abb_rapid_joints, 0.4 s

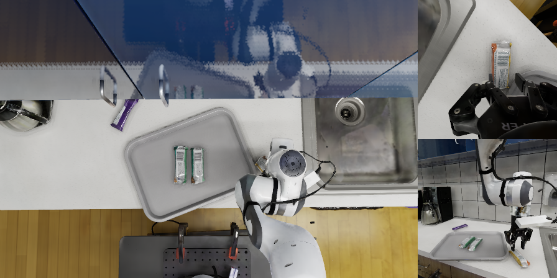R joints -80 19 48 -140 -28 150 -50, 421 -230 58, 0 1 -100, -62 78 1, 50. Camera 360 -14 1414, 12 -1 -99, 0 -100 1
MoveAbsJ [-80.2,19.0,48.3,-139.9,-28.2,149.5,-50.2], vmax, fine, tool0;
g_MoveTo 50.2;

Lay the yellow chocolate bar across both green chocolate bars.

MoveAbsJ [-79.7,20.4,46.4,-140.1,-30.7,150.7,-50.0], vmax, fine, tool0;
g_MoveTo 65.4;
